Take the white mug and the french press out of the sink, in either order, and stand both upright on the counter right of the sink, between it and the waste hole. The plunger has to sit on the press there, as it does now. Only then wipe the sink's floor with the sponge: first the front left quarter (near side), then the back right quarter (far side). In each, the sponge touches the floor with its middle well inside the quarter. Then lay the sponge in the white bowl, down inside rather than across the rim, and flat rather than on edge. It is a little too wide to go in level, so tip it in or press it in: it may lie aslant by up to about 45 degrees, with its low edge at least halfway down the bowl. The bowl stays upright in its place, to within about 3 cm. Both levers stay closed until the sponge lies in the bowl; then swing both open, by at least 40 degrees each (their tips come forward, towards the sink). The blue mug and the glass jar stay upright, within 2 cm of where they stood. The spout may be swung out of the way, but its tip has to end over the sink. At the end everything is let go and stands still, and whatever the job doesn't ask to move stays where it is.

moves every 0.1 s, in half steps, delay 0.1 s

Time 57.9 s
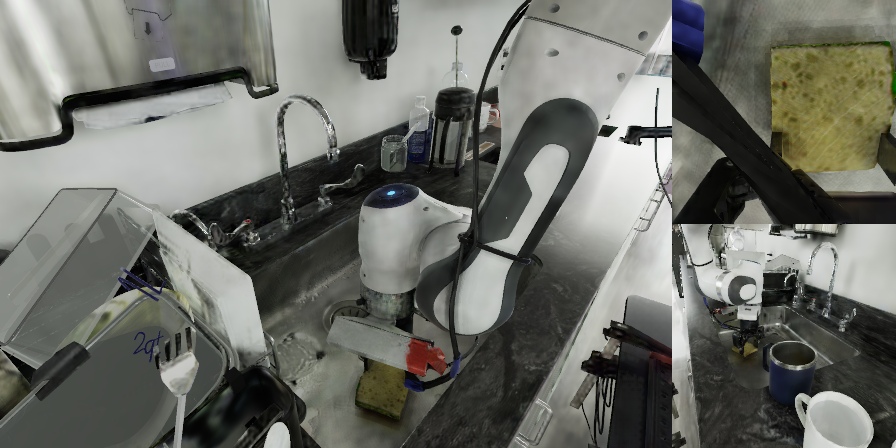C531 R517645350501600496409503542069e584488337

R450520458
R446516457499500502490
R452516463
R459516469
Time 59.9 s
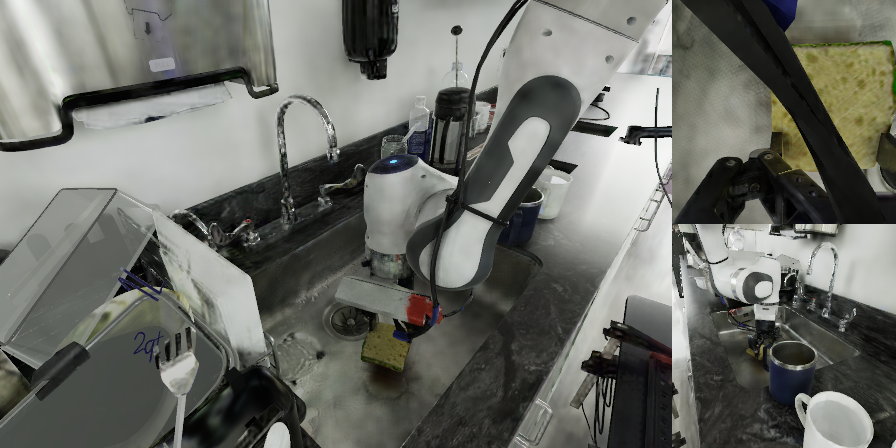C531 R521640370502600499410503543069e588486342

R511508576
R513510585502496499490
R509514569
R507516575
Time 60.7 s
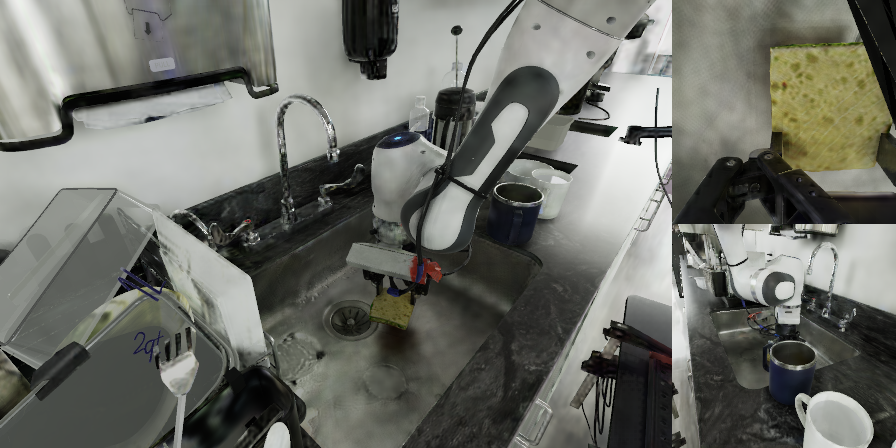C531 R526639393504600503410502544069e591488348

R504526578500494500490
R502524565
R493530558
R487536552500494500490
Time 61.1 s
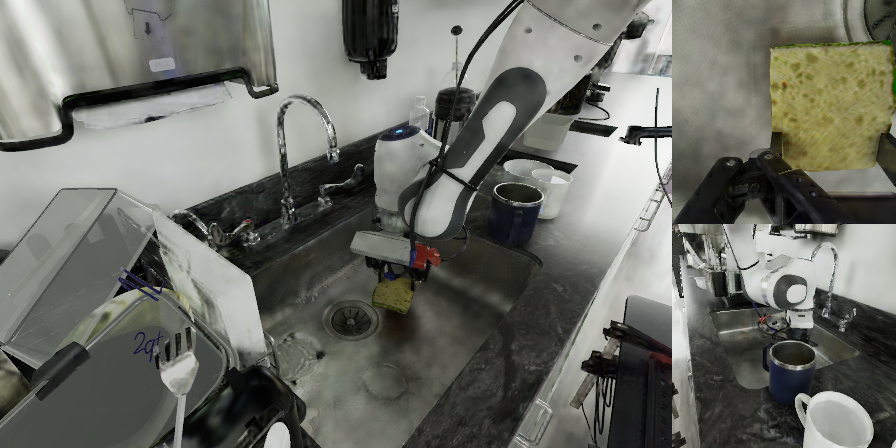C531 R528639403504600504410502544069e591491352

R478542548
R474548547
R474552547
R476552547
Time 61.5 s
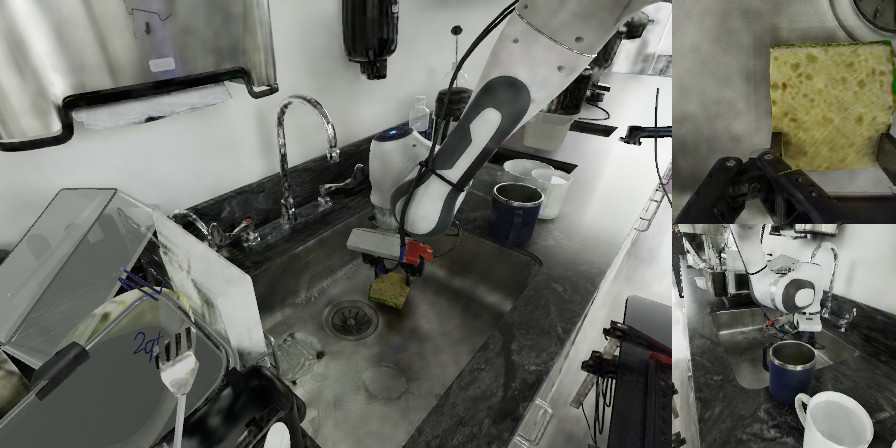C531 R526642409504600505410502543069e590495354

R496544551
R514534554
R529526556
R538520555
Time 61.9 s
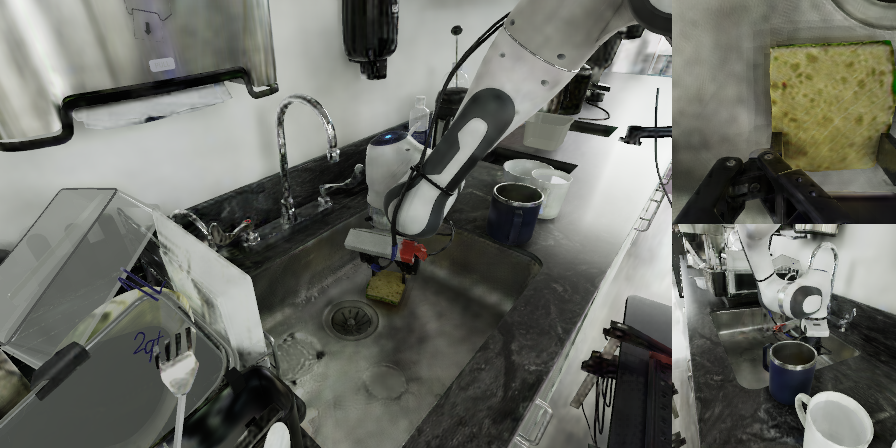C531 R526645415505600505410502543069e589499358

R536518548
R531518538
R505520512
R482520489
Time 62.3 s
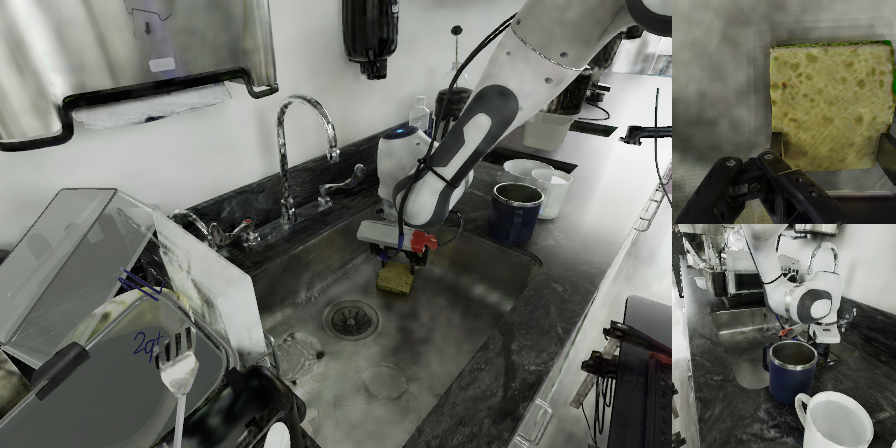C531 R532645422505600505410502543069e591500360

R461520468
R450522456
R447520453
R449518454
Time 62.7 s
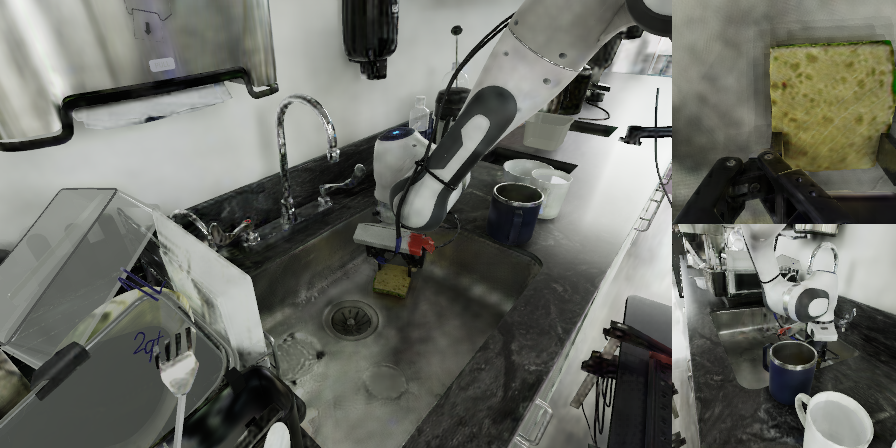C531 R528645419504600505409502541069e590500359

R463518469
R476498483
R486478492
R492466498
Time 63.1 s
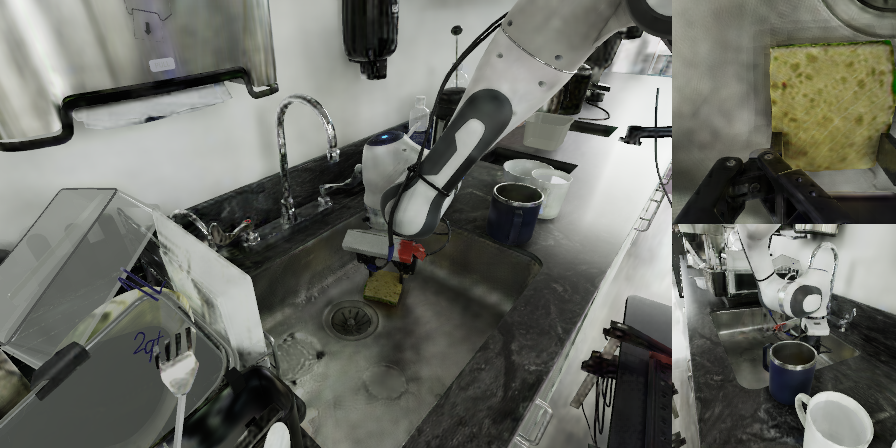C531 R523644414504600505408502540069e588499357

R495460494
R496470491
R500486487
R501500484
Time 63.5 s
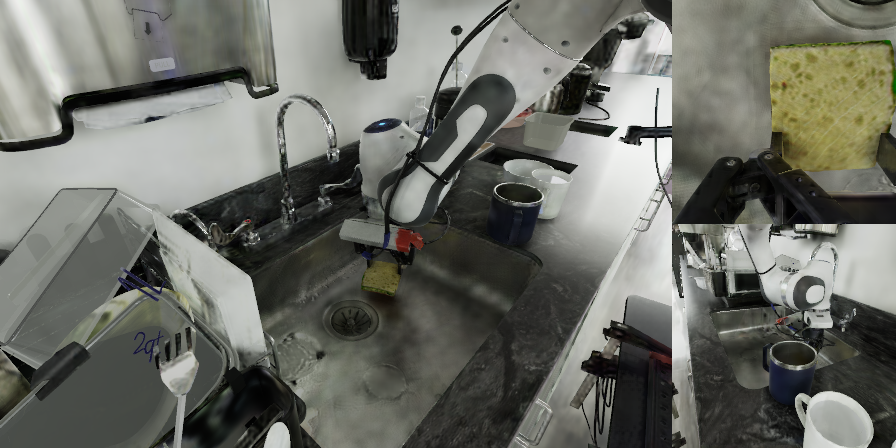C531 R522639416505600506409502540069e589497356

R503508482
R503508482
R502506486
R500504492
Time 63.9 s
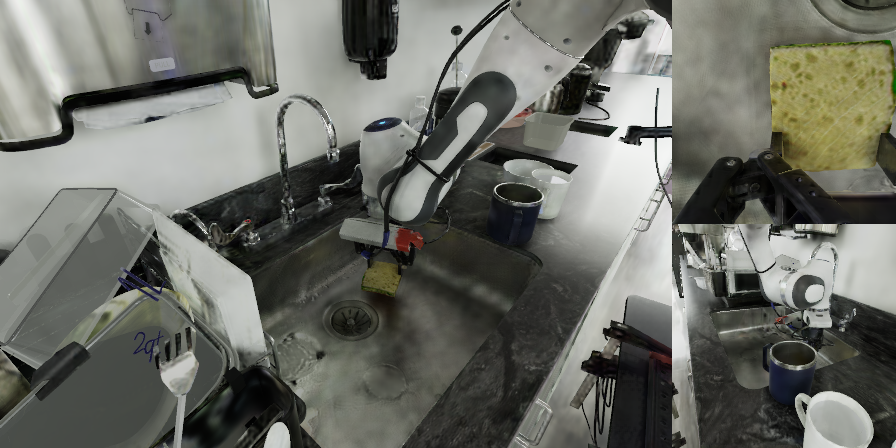C531 R523639414505600505409502541069e589497355

hold
hold
R497498503
R497498503
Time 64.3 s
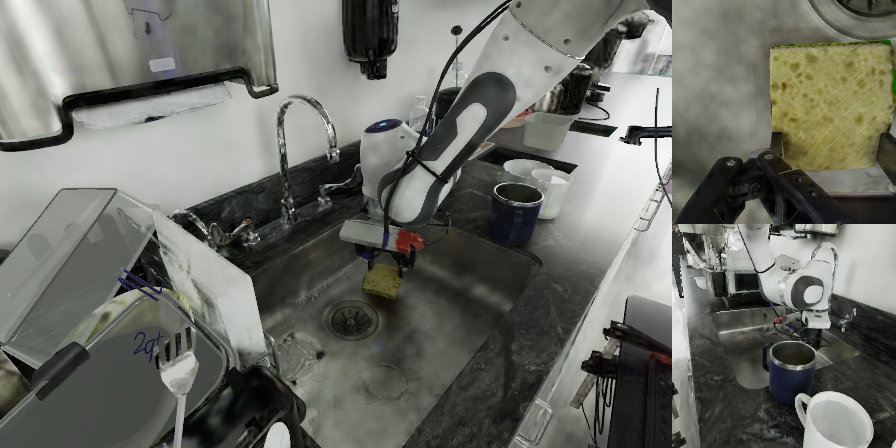C531 R523639413505600504409503542069e589496355

R497498503
hold
hold
hold
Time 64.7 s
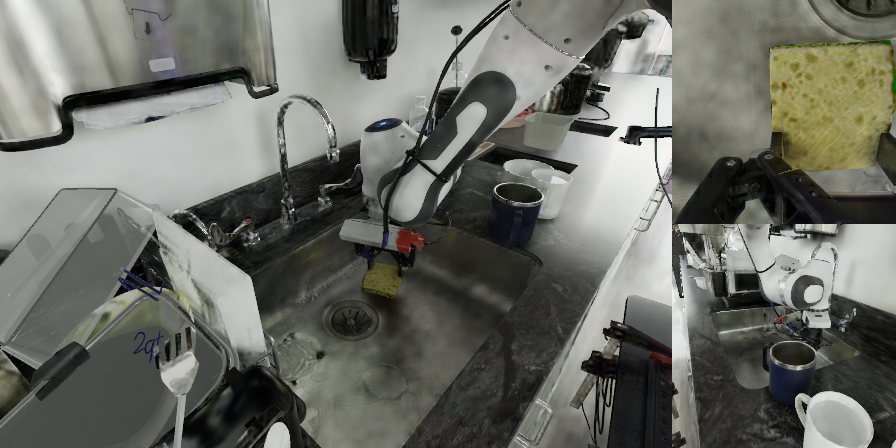C531 R523639413504600504409502541069e589496355

hold
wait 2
R510486507
R519470514
R536434525
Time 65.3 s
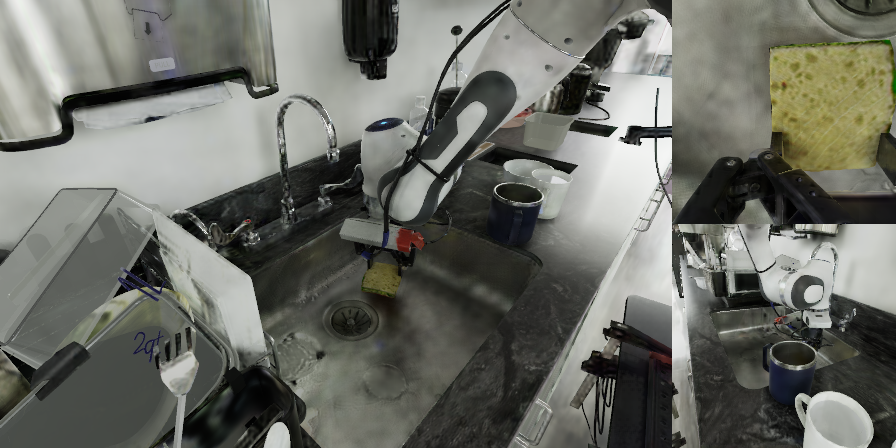C531 R523638414504600504409502541069e590496355

R551404533
R565380540
R574368538
R577364535
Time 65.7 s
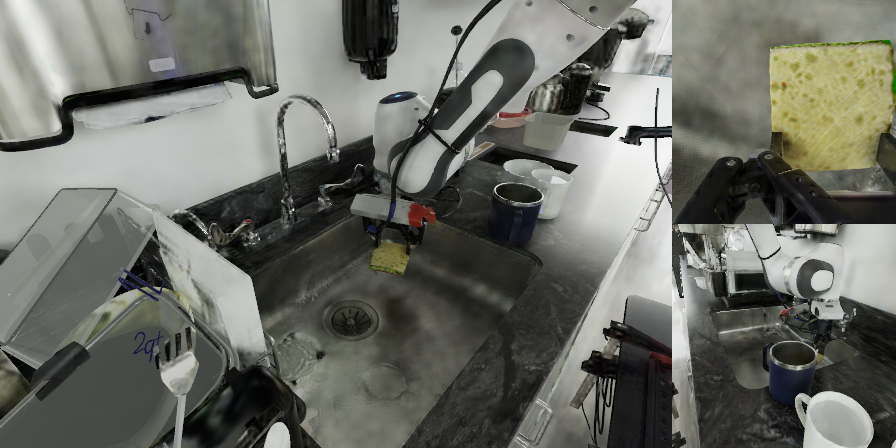C531 R529626421502600506409500541069e596489354

R578364531
R582372534499500496490
R583378537
R593390544502504492490
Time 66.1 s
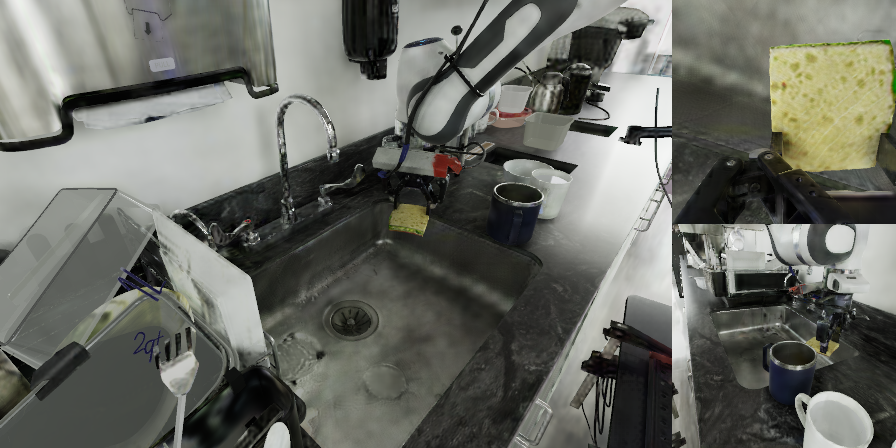C531 R540606430502600506409500541068e606479350

R600400552505504491490
R596422551507506492490
R590440549507504490490
R587454546508504488490
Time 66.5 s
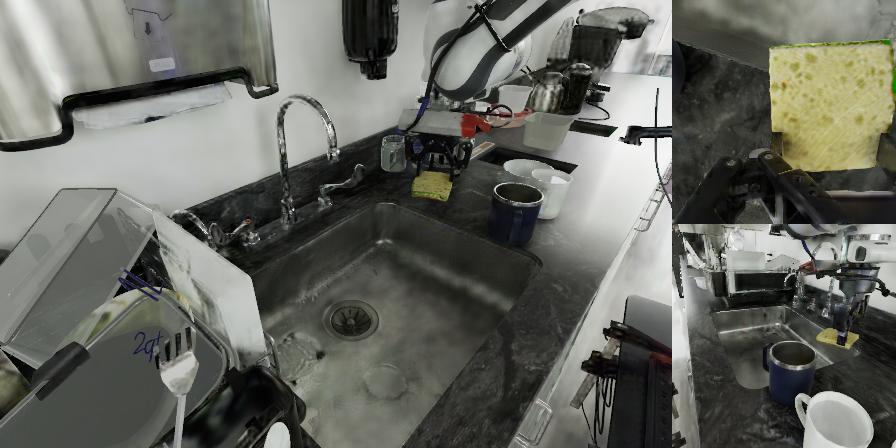C531 R553591438504600509410499543068e613472346

R564470531505502489490
R563474533507504490490
R570476537510504488490
R582472547512504487490
